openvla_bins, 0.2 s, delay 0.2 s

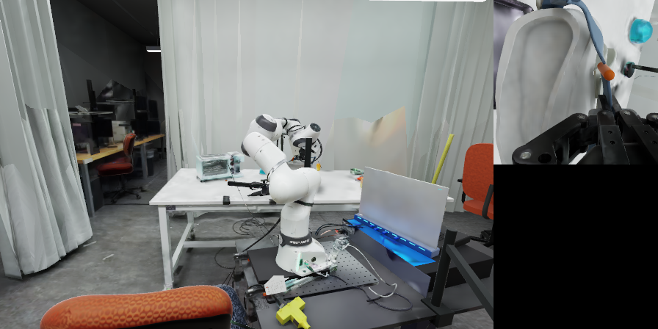R 360 -47 1678, -11 50 86, -16 -86 48, 4. Camera 665, 0 -97 -22

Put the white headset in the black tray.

124 138 134 133 128 127 1
